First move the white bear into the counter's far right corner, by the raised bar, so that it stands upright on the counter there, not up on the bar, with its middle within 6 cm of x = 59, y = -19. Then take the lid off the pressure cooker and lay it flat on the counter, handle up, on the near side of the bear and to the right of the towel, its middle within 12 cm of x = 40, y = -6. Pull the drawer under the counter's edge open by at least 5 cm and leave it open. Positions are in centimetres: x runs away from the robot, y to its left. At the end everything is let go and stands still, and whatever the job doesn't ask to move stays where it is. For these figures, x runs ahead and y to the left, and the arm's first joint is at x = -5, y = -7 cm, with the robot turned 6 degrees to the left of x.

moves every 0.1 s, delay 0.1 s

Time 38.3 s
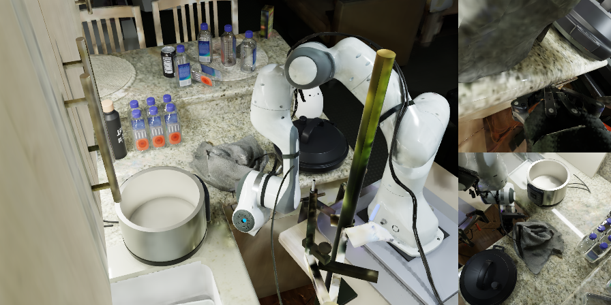C541 R540788517536556575591461486000e551641501

R500513502
R499511502
R499511502
R499511502
R499511502
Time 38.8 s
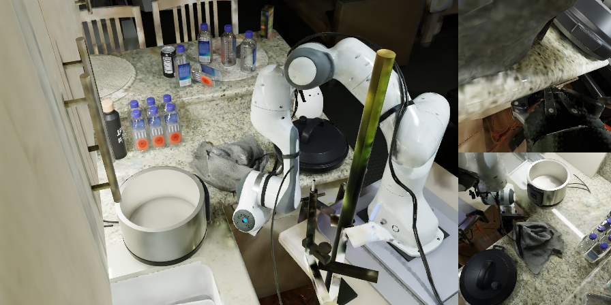C541 R540789518536557574591461486000e551642501

R499509502
R499506502
R499503502
R499501502
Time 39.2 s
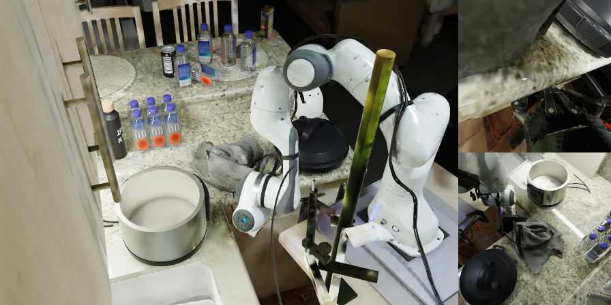C541 R540792518536558573591461485000e550643502

R499499502
R499499502
R499499502
R499499502
R499499502
R499499502
R499499502
R499499502
R499499502
R500499498
R501500495499500500500
R503500488498500499500
R505500481497500499500
R508500472496500499500
R511500465495500498500
R511500463495500498500
R513500459494500498500
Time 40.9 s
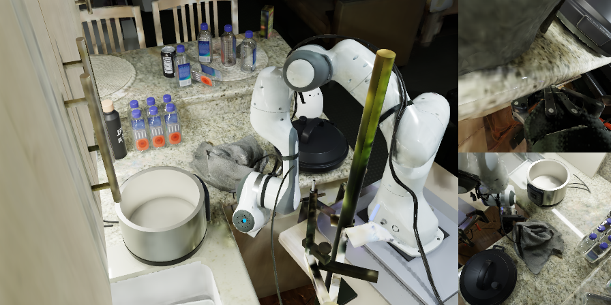C541 R540792517536558573591461486000e550643502

R513500457494500498500
R513500458494501498500
R513500460494501498500
R512500463494501499500
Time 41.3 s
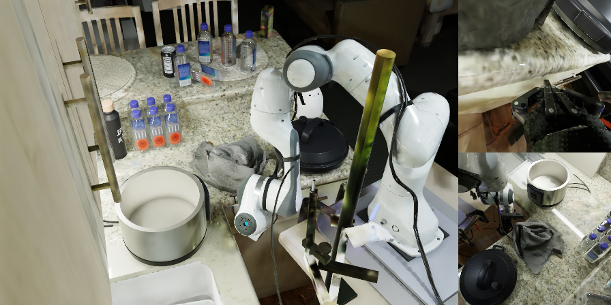C541 R542792512536559572591460488000e550643501

R512500464494501499500
R512500465494501499500
R512500464494502499500
R512500465494502499500
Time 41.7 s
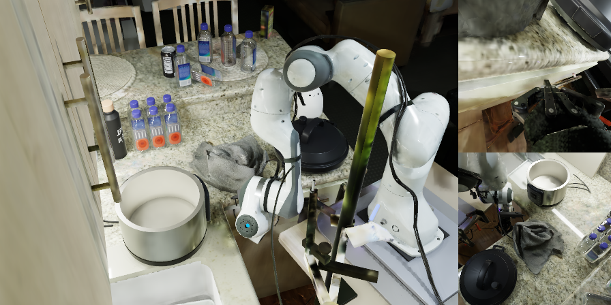C541 R542792510536560572591459489000e550643501

R511500468495502499500
R511500470495502499500
R511500472495502499500
R511500473496502499500
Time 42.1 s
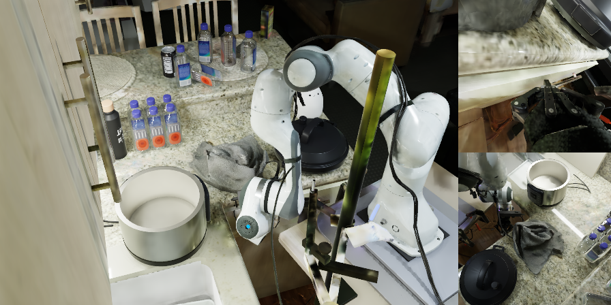C541 R542792508536560571591459489000e550643500

R511500473496502499500
R510500476496502499500
R508500483497501499500
R505500492
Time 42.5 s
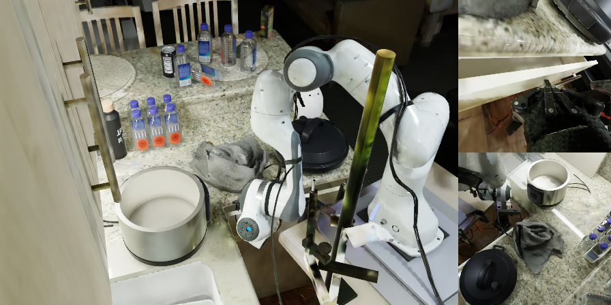C541 R544792501537563568590458489000e549642499

R503500500
R501500505
R501500506
R501500506
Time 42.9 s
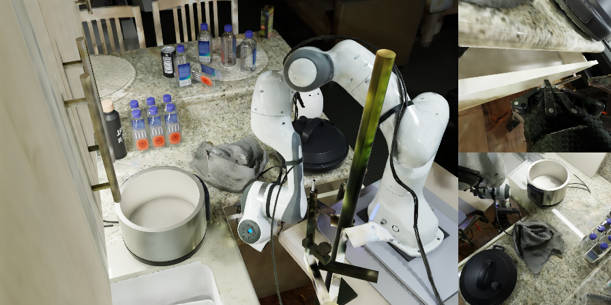C541 R545792500537563568590458490000e549642499

R501500506
R501500506
R501500506
R501500506
R501500506
R501500506
R499494503
R498488500
R493472496500500500514
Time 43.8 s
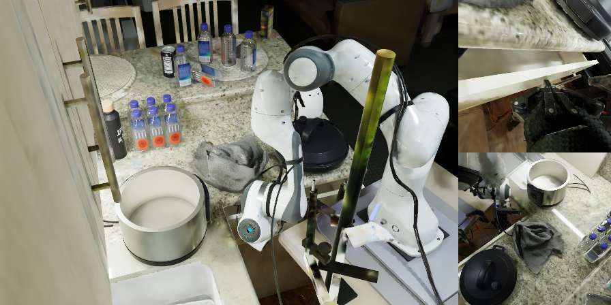C541 R545792500538564567590458489000e550641499

R488457493
R484447493492495501534
R482441496485492501525
R485440502480490502540
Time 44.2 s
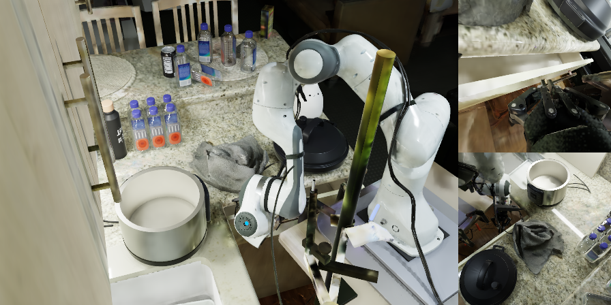C541 R543785497538568563591459489017e553635500

R489439507478490502540
R493445509481490501540
R495450508484490501540
R497464505491491500540
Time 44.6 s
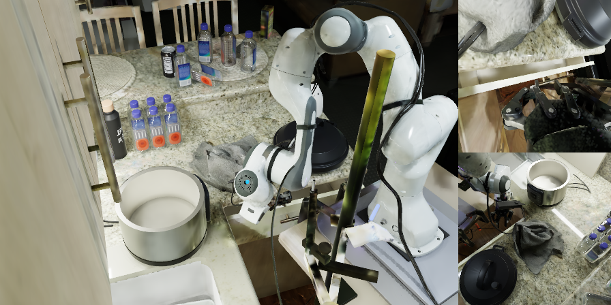C541 R539772497532582547592462503050e568618505

R498475502496492499534
R499484501500493499525
R497489499501494498517
R496490500501494498508
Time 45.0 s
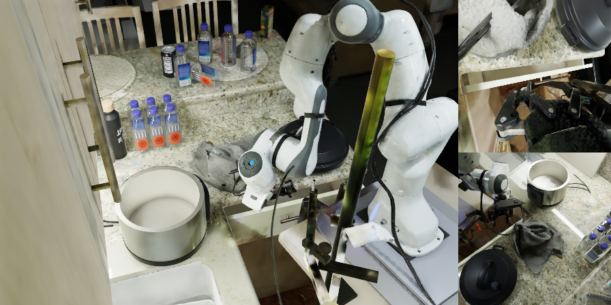C541 R539767497530586542593464508088e575611504

R494490502502495498500
R495490503502496499500
R497492504502497499500
R499494504
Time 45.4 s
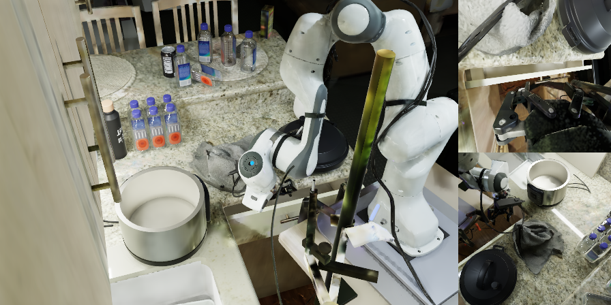C541 R538765497528586543592463512088e575610503

R501497503
R502500502
R502501501
R501502500
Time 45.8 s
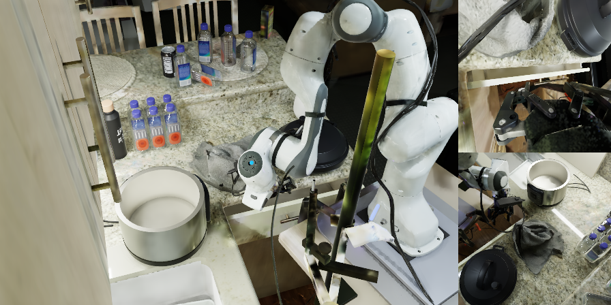C541 R538764498529585544592462512088e576610502

hold
hold
hold
hold
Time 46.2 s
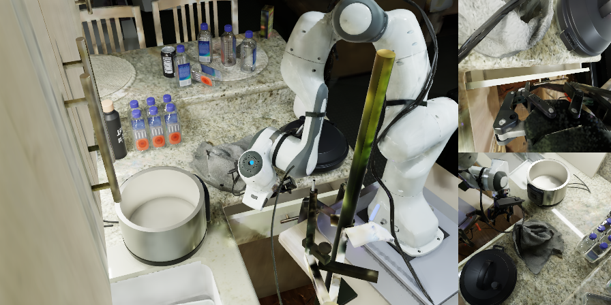C541 R538764498529585544592462512088e576610503

hold
hold
hold
hold
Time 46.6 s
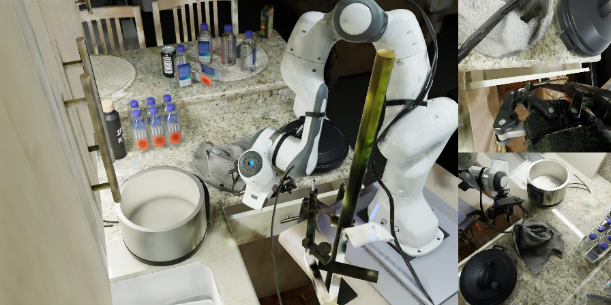C541 R538764498529585544592462512088e576610503

hold
hold
hold
hold
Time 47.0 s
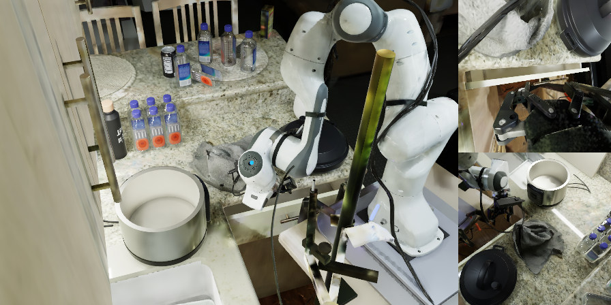C541 R538765498529585544592462512088e576610503

hold
hold
hold
hold
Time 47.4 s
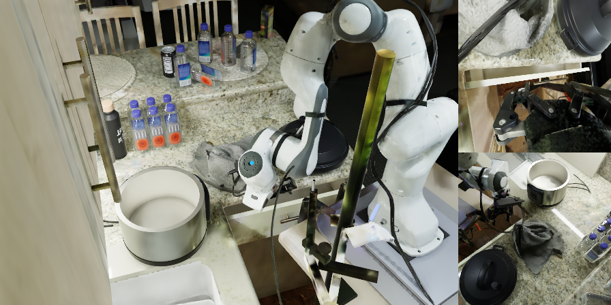C541 R538765498529585544592462512088e576610503

done
